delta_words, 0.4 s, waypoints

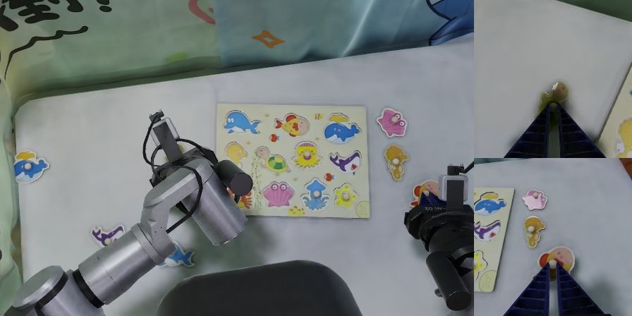R 353 1084 204, -2 72 69, 100 0 2, 11. L -115 1114 277, -27 84 47, 87 1 49, 14. Camera 1134, 0 97 25, 100 0 0

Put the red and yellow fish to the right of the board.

R right 37 down 24 near 13 cw 2 close 11 L right 2 up 1 away 1 cw 1 tipright 1 open 13
